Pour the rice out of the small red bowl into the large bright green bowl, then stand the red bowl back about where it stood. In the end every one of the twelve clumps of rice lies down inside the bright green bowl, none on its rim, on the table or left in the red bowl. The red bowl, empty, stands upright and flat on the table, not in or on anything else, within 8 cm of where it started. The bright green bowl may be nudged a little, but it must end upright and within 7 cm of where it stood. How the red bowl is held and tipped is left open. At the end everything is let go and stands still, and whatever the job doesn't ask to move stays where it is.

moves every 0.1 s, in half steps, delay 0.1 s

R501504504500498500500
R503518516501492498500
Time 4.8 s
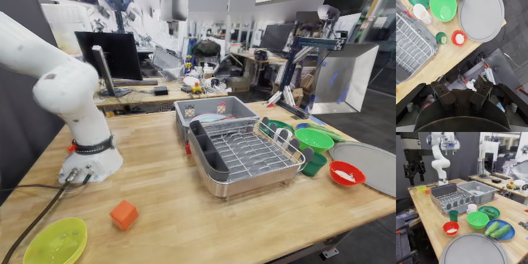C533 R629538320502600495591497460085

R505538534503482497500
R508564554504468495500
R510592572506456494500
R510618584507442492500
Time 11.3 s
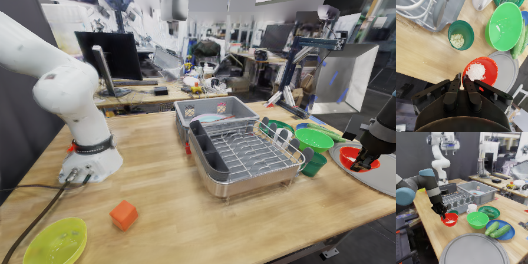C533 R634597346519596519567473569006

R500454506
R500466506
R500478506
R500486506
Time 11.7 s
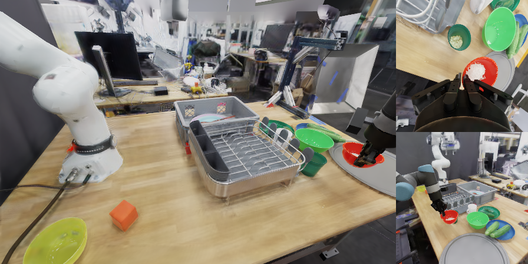C533 R634592346519596519567473569006

R501490504
R501494504
hold
hold
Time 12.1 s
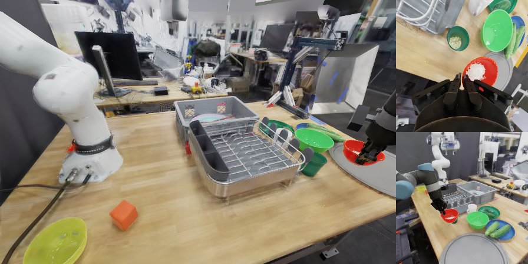C533 R634590347519596520567472569006

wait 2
R501504498
R501504498
R501504498
R501504498
R501504498
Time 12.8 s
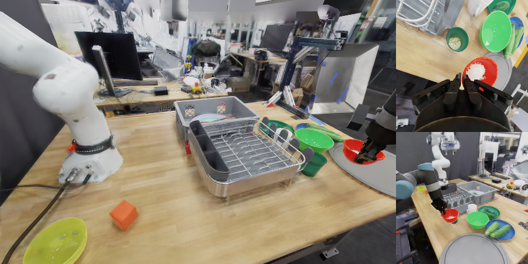C533 R634590347519596520567472569006

R501504496
hold
hold
hold
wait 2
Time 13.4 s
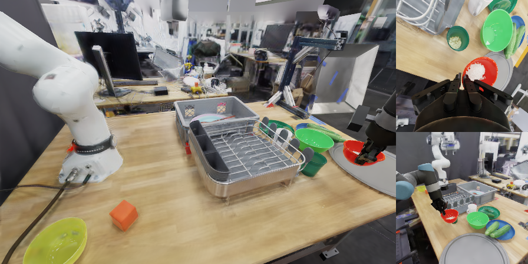C533 R634591347519596520567472569006

hold
R497498509499502504494
R490500533494508511494
R481500565490514522494
R474498603483524536494
R467496639476534549494
R465490668470544559494
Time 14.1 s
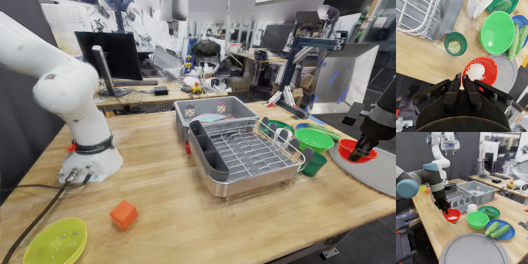C533 R632591353512598515572481566006

R468482690466554566494
R473474701462560571494
R483468702459564573494
R493462693461564569494
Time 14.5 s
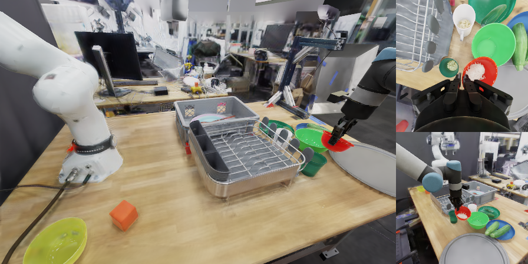C533 R628590374488599501585510551006

R501460675463560563494
R507462647469552552494
R509468612475538540494
R507478575484526526494
